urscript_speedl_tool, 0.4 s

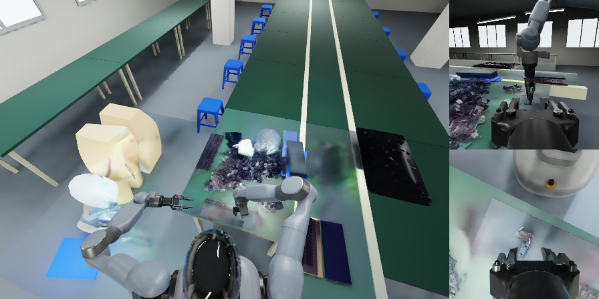R 80 1255 473, 0 100 0, -99 0 -15, 46. L -222 1100 487, 99 17 0, -1 1 -100, 43. Camera 1284, -1 77 64, 100 2 0

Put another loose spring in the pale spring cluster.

speedl(in_tool([0.012, -0.002, 0.005, 0.00, 0.00, -0.02]), a=5) # right
rq_move(157) # right
speedl(in_tool([0.000, 0.000, 0.000, 0.00, 0.00, 0.00]), a=5) # left
rq_move(151) # left
